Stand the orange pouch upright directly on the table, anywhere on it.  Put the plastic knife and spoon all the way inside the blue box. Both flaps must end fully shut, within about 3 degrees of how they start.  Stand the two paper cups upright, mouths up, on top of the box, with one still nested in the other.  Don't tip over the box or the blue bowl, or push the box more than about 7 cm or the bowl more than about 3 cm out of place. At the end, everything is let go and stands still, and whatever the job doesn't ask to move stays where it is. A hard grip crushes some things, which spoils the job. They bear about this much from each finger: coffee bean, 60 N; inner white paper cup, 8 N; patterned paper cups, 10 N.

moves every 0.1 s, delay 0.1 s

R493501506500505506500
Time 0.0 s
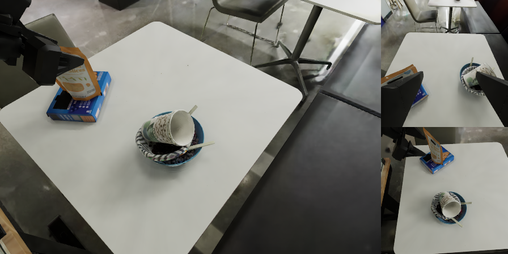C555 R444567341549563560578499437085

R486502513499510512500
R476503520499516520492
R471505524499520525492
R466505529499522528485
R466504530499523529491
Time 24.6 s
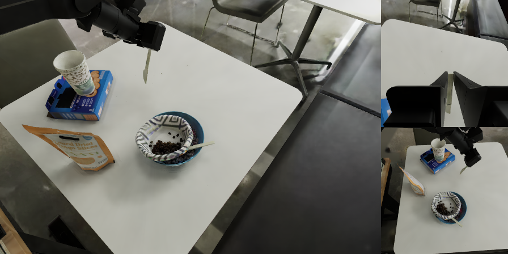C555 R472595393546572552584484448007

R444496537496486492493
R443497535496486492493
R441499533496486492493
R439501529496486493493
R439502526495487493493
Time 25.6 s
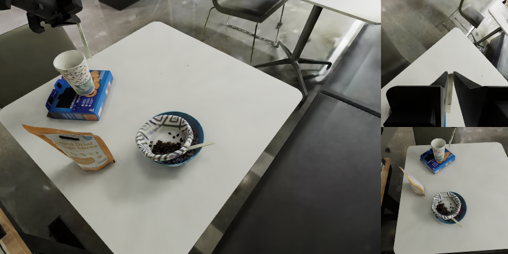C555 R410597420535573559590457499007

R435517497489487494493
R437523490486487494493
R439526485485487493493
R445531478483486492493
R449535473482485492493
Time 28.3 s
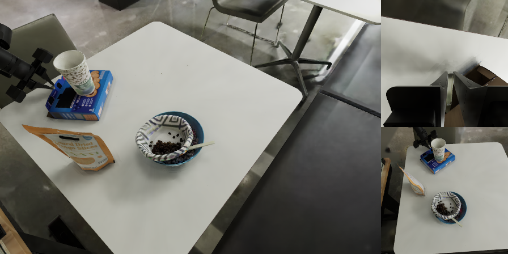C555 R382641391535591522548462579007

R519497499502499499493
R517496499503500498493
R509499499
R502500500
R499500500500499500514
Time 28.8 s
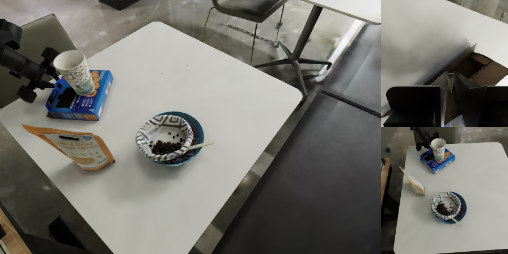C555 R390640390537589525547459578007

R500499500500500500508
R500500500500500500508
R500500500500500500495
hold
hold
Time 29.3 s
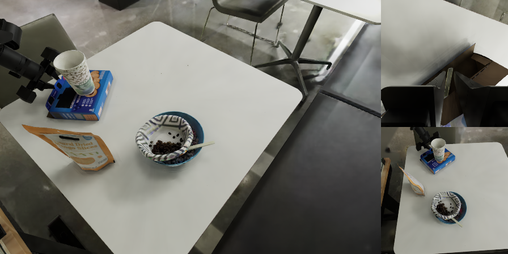C555 R390640390537589525547458578014

hold
hold
R491489501
R483479501501500501500
R494464509506504503500
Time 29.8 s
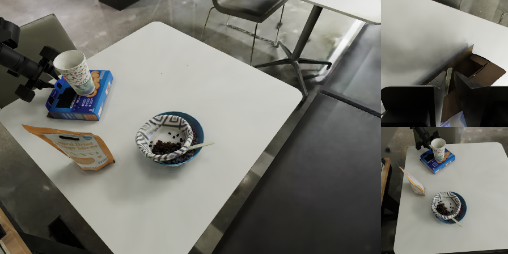C555 R388637391537589525547459578014

R509456515510509505500
R524445519514513506500
R528441519517515507500
R536441515518517508500
R542443512517519509500
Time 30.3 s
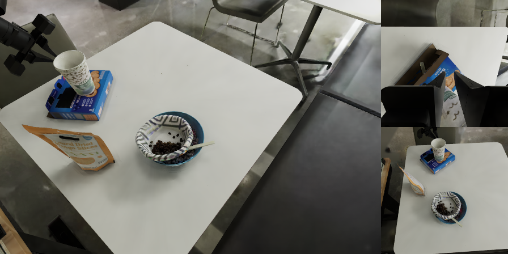C555 R395613399535586537564449558014

R550451505516521509500
R555456501516524509500
R561469494514526510507
R565477489513528511507
R566491482510528511508
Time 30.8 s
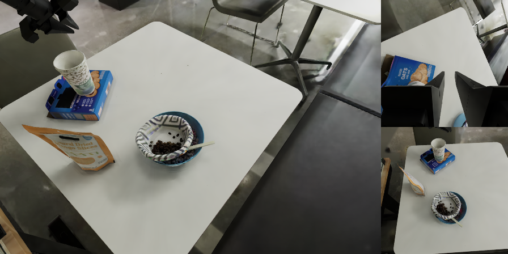C555 R422592400539581544587452512018

R567498478508528510500
R564506472506528509506
R562509468505527509500
R558513463504527509506
R556515460504527509500
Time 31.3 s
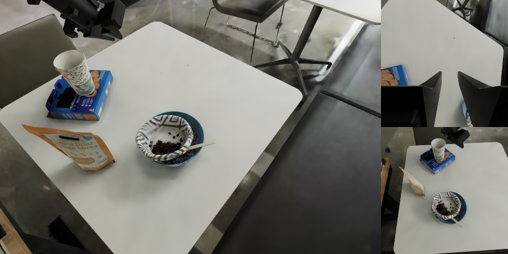C555 R454592388545583533587467463026

R553517456504527509500
R551517453503527509500
R548518450503526508500
R545516449503526507500
R544518447504526507500
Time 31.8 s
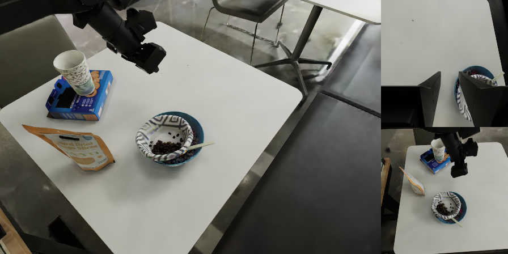C555 R480600365544588516564482425028

R543516447504526507500
R542518446505526506500
R542519446505526505500
R540521449506524504500
R539521454506523503500
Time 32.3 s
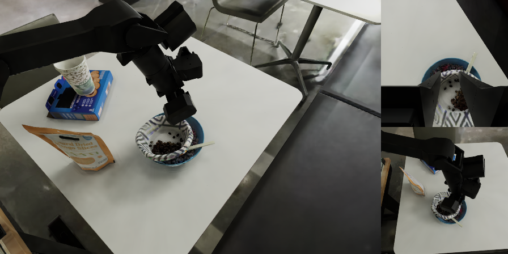C555 R502609338540592504525493403028

R530518465505517502500
R523513475504512501500
R511507488502506501500
R504502496
hold
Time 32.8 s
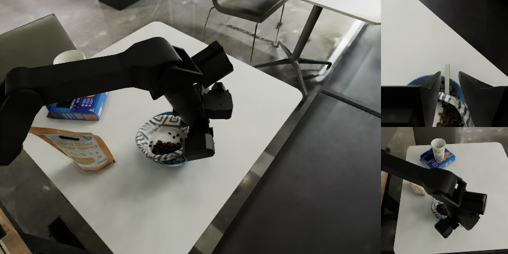C555 R514616324537593501502500400028

hold
hold
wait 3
R504509500500500500496
R509519500
R510524500500500500492
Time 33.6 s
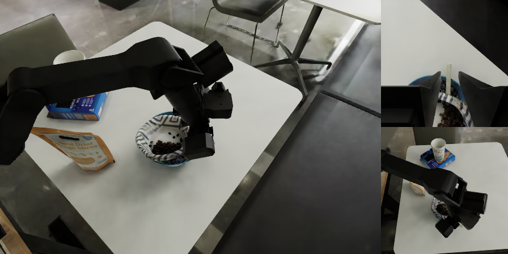C555 R515618325537593501502500400024

R510523500
R505513500500500500478
R502504500500500500480
R500499500500499500492
R500499500500500500493
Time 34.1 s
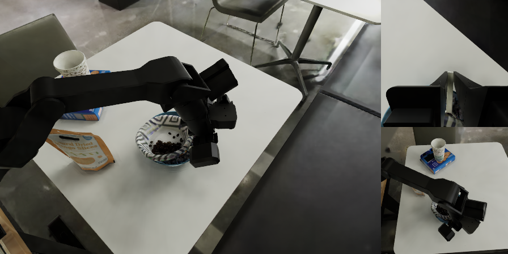C555 R517625325537593501502500400007

R500500500500500500493
R508492500500500496493
R515485500500500493493
R519479500500500489493
R519479500500500488493
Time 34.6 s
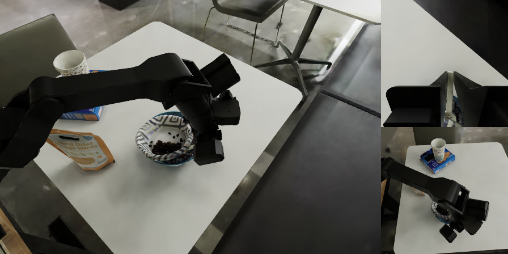C555 R521622325543590501502500400007

R516479499500500487493
R513476500501500485493
R511474500500500487493
R511474500500501489493
R516473499500501490493
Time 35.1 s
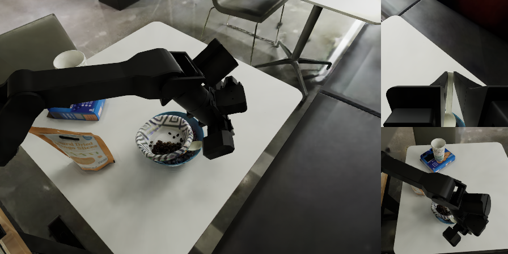C555 R529611325562579501502500400007

R521474499500500490493
R520473499503500490493
R517473500506500491493
R510484500505500495493
R504493500
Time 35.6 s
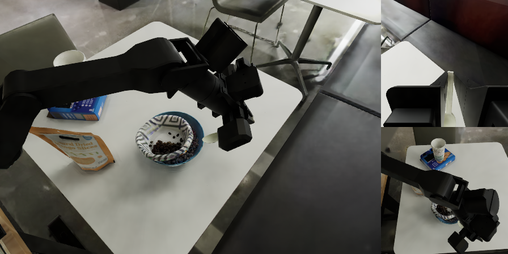C555 R538598325574568504502504400007

hold
hold
hold
hold
R486498506498498503493
R473495512496496506493
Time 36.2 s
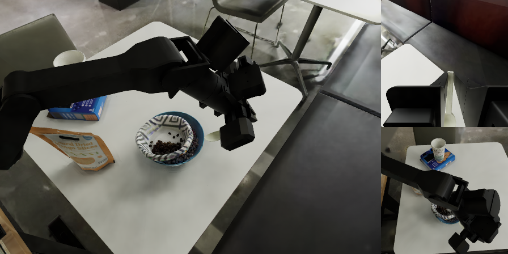C555 R538598325573568505502505400007

R457491521494494510493
R448488526494493512493
R442488529495492512493
R440487531496492510493
R440487531497492508493
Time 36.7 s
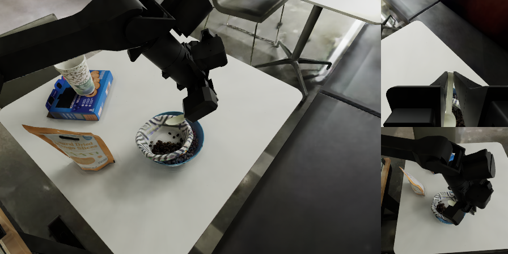C555 R514593337560580506514497401007

R441488530497492508493
R441489531497491507493
R441488530497491506493
R440489530498491505493
R440489529498490504493
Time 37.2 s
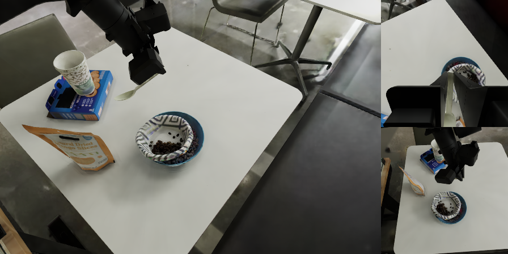C555 R484586352548587510529495405007

R440490528498489503493
R439492529498487502493
R439493528498485501493
R438494528497484501493
R438497528497482500493
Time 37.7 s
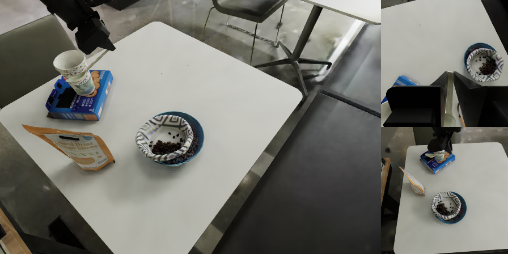C555 R453582367542589517550493414007

R438499528497481500493
R438504528496479499493
R439506528496477498493
R441514529494476498493
R442519529494475498493
